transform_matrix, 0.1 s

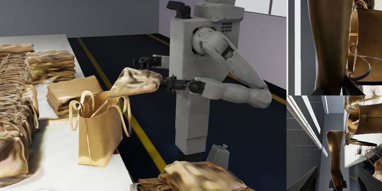R 299 -191 379, 74 67 4, 3 4 -100, 54. L 333 179 376, 87 -49 0, 0 1 -100, 18. Camera 963 1703 909, -32 -88 -34, -94 34 0
right matrix: 0.668 0.026 0.744 0.299 -0.744 0.035 0.667 -0.191 -0.008 -0.999 0.043 0.379; gripper: 0.054
left matrix: -0.490 0.002 0.872 0.333 -0.872 0.012 -0.490 0.179 -0.011 -1.000 -0.004 0.376; gripper: 0.018

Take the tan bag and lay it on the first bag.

right matrix: 0.663 0.021 0.748 0.299 -0.748 0.030 0.663 -0.191 -0.008 -0.999 0.036 0.377; gripper: 0.055
left matrix: -0.431 -0.007 0.902 0.313 -0.902 0.000 -0.431 0.207 0.003 -1.000 -0.006 0.376; gripper: 0.000
